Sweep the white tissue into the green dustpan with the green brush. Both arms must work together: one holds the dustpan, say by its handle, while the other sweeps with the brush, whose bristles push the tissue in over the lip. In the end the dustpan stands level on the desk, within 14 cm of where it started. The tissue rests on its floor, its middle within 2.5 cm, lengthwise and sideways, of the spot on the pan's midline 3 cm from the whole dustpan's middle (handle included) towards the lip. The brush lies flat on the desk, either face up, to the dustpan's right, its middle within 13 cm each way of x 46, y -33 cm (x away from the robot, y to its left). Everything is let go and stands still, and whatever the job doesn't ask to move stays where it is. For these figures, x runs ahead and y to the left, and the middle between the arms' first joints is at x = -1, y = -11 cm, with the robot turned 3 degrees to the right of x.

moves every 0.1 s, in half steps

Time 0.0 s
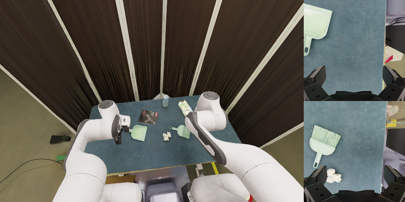C550 R566696348502600500511500401085e576612231 L442700338501600496507496400085e450611224

R491520517500504498477 L497516520501502492477
R484538533500510496477 L493530540501506486477
R477554547498512494480 L490542556499506482480
R477552549498512494490 L494540558499506482490
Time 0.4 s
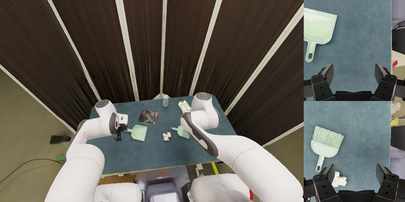C550 R562704354505600499504499400062e574608240 L440706345510599496503496400062e448608234

R479544549500512494500 L496534556501508480500
R479546547501512492500 L493536554501508480500
R481548545501512492500 L491538554499506482500
R479548547500512494500 L494538556499506482500
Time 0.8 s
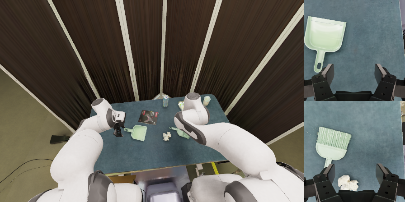C550 R557714363509600498495499400062e571605256 L439714356523597495497496400062e445604251

R481548547500510494500 L494538556501506482500
R481550547498510494500 L493540554501506482500
R479550547498512494500 L493542550501506482500
R479550547500512494500 L495542552499508482500
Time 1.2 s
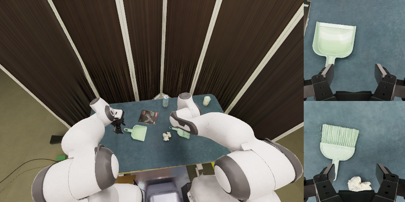C550 R553724372513599497487498401062e569604272 L437722366535594495492497400062e443605268

R481550543500510494500 L495544550499506484500
R481552541500510494500 L493544550499506484500
R483554543500510494500 L495546544501506484500
R483556543500510494500 L493550542501506484500
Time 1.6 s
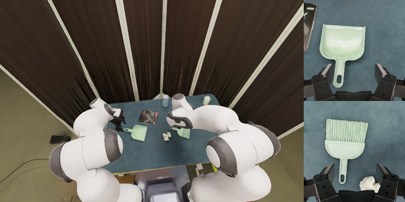C550 R549736380516599495479499402062e568607288 L436732375544589493488498401062e443609285

R484552535500508496500 L494548538501504488500
R486544529500506496500 L496540532501504490500
R489534521500506496500 L498530524501502492500
R495518514 L499516514
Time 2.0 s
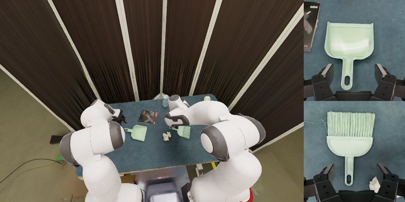C550 R547744385518598494475499403062e567611299 L435740380550586492486499401062e442614296

R497514514 L497514510500502496500
R497514512502502498500 L499514512
R493522512 L499518514500502494500
R493520512500502498500 L499518512
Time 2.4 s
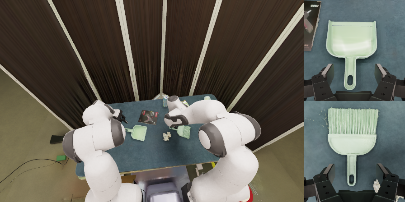C550 R546748387519598494473500404062e566613303 L435743382552585491484500401062e441616300

R497512512 L499512510
R497510510500502498500 L499510510500500498500
R497512508 L499512510
R496514508500502498500 L499514508500502496500
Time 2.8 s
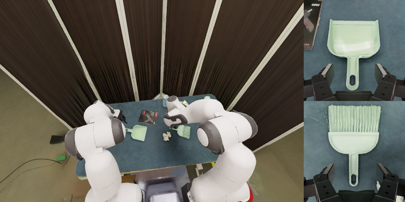C550 R545750388520598494472500404062e566614305 L435745383553585491484500401062e441618303

R499508508 L500508506
R500504504 L500502504
hold
hold
hold
